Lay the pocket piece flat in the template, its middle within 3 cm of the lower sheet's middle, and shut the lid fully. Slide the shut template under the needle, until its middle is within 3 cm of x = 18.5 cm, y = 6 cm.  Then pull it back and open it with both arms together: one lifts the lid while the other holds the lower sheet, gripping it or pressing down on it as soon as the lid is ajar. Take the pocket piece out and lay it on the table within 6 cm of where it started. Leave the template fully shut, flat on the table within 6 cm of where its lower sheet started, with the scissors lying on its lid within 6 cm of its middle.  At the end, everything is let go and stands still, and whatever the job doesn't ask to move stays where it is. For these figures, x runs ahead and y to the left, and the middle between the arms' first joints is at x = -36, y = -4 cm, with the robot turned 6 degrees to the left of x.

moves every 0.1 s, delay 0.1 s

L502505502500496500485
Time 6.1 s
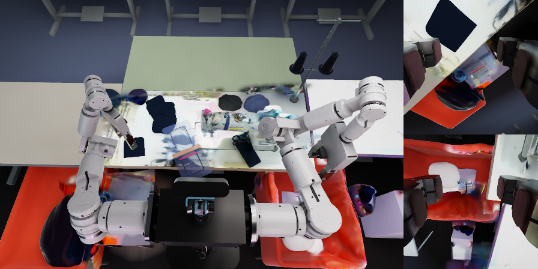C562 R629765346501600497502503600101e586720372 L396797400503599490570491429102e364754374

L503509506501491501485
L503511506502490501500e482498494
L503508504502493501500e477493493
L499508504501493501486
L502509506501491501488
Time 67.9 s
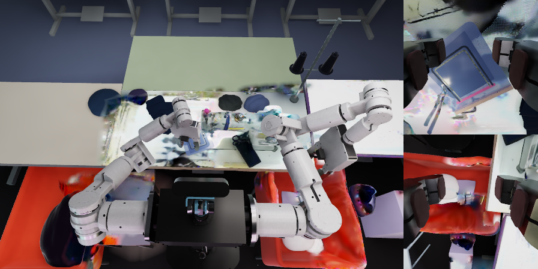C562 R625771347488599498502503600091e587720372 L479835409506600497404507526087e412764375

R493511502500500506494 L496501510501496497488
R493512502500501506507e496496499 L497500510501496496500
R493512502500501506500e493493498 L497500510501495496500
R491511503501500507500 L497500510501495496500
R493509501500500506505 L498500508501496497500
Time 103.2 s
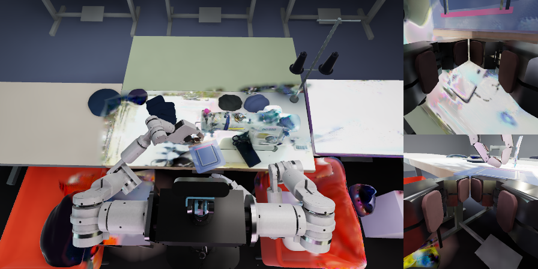C562 R511847362432510572573500569017e591789349 L496845423551584517420554474013e389794355

L502501495
L501501495
L501500496
L501500497
L501500497
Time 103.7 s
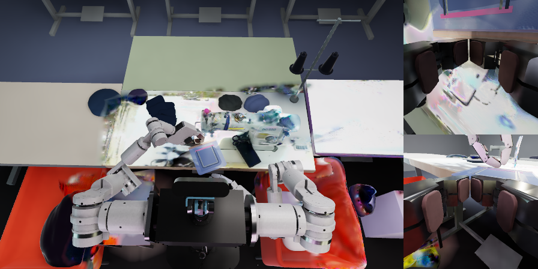C562 R511847362432510572573500569017e591789349 L496845421551584517420554474013e389795354

L501500497
L501500497
L501500498
L501501498
L500501498
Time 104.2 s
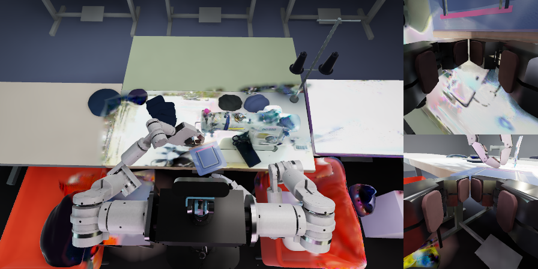C562 R511847362432510572573500569017e591789349 L497845420551584518420554474013e389796353

L501500497
L501500497
L501500498
L501500498
L501500498
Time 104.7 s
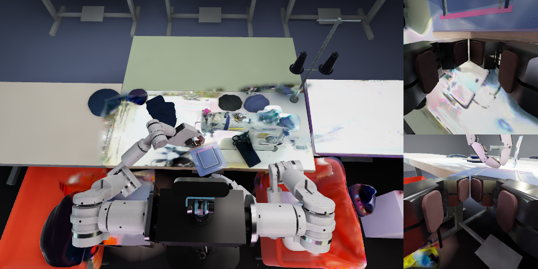C562 R511847362432510572573500569017e591789349 L497845418551584518420554474013e390796353

L500500497
L500500498
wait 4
R501500501
R501500502
R501500502
R502500501
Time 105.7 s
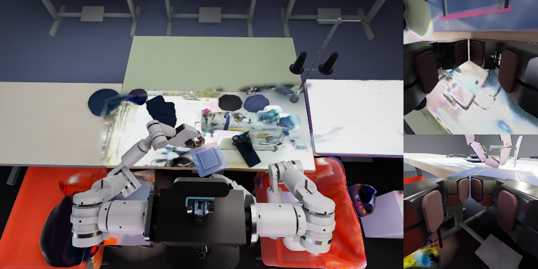C562 R512847362432510572573500569017e591789349 L497845418551584517420554474013e390797353

R502500501
R502500502
R502500502
R502500502
R502500501
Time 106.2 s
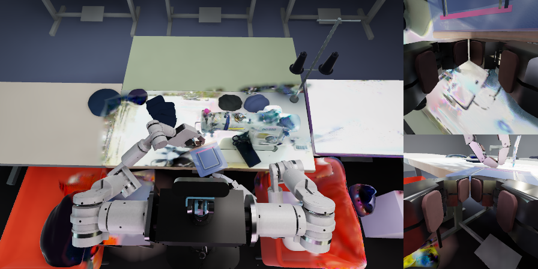C562 R513847363432510572573500569017e592788350 L497845418551584517420554474013e390797353

R502500502
R502500502
R502500502
R502500502
R502500502
